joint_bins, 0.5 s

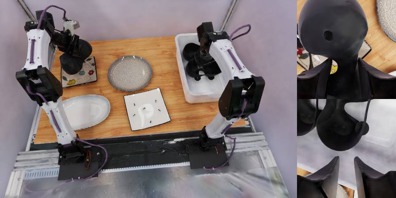R joints 3 93 86 -61 20 80, 373 -319 180, 36 -34 -87, -93 -21 -30, 28. L joints 8 127 132 -69 25 35, 499 319 184, 44 -37 -82, -56 -83 8, 41. Camera -166 -18 847, 47 -3 -88, -8 -100 -1

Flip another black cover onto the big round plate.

127 139 131 119 146 140 81 129 126 119 136 122 134 0
